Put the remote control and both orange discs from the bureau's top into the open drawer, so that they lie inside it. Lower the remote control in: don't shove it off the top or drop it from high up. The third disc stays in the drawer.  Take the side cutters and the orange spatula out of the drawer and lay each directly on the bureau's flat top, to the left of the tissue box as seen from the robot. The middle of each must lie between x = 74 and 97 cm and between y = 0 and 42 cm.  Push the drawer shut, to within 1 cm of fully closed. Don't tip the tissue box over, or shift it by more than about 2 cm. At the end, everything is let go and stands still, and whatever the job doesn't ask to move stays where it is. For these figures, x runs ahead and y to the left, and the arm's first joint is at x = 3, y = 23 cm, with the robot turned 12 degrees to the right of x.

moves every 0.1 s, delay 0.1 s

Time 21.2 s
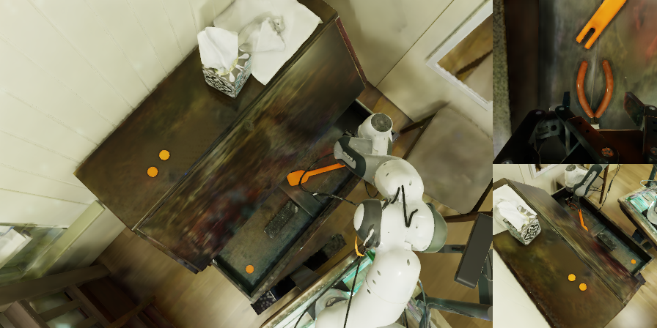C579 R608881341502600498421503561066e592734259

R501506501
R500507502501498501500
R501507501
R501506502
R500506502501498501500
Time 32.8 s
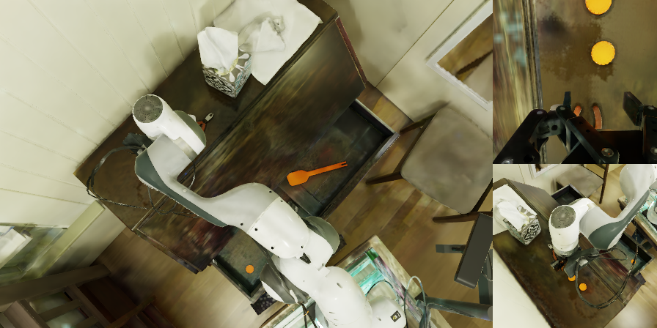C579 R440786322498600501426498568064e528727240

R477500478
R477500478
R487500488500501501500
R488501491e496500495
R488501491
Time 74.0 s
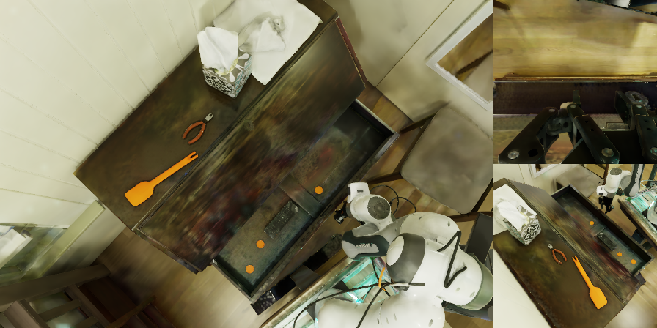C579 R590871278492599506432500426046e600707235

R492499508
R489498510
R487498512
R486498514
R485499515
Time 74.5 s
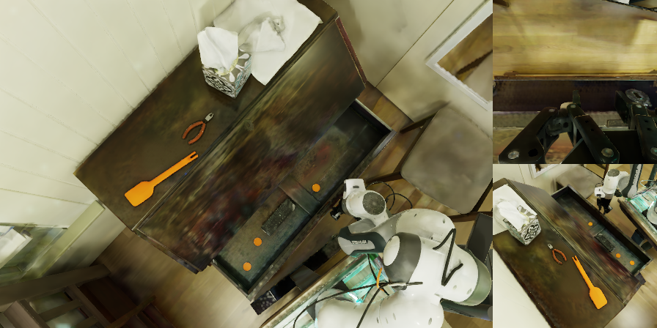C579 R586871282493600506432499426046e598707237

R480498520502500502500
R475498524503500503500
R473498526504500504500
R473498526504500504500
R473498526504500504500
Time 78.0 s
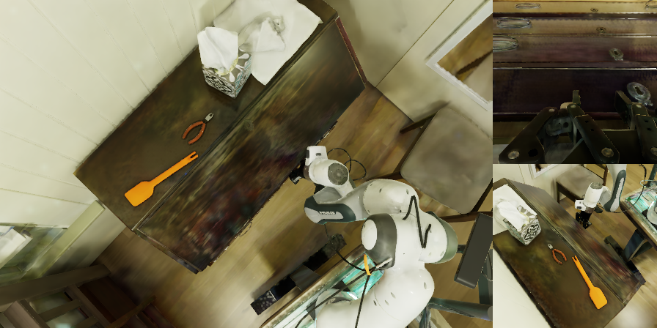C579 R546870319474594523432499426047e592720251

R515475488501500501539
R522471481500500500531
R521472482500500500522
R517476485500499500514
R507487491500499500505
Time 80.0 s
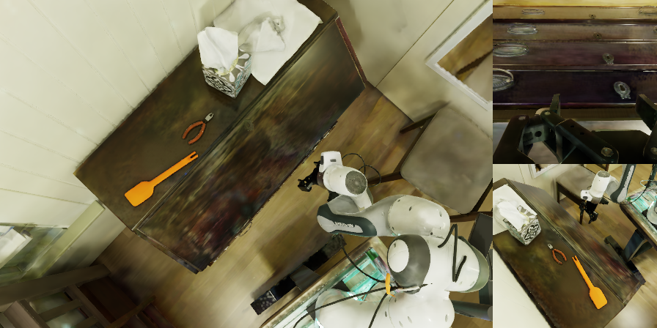C579 R555857312473593524432500426088e601710239

hold
hold
hold
hold
hold
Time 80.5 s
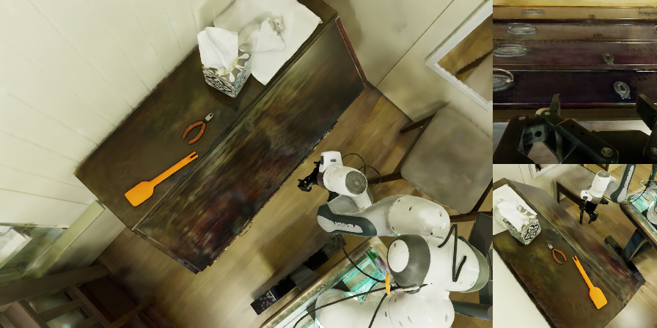C579 R555857312473593524432500426088e601710239

done
